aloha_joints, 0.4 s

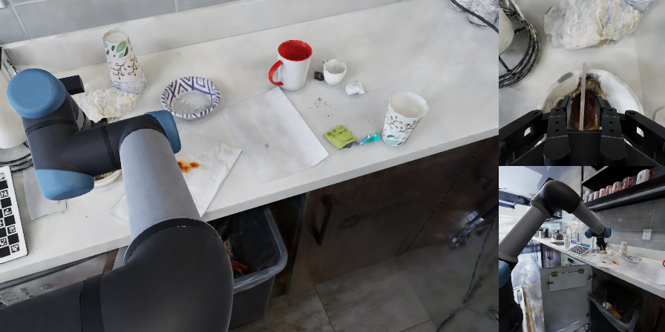R joints -178 -53 77 -142 -91 2, 810 164 91, 46 -1 -89, 0 -100 1, 31. Camera 151 8 759, 57 -19 -80, -31 -95 0
[-3.098, -0.919, 1.345, -2.473, -1.594, 0.037, 0.36]

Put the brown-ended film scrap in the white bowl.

[-3.098, -0.950, 1.325, -2.431, -1.594, 0.035, 0.36]
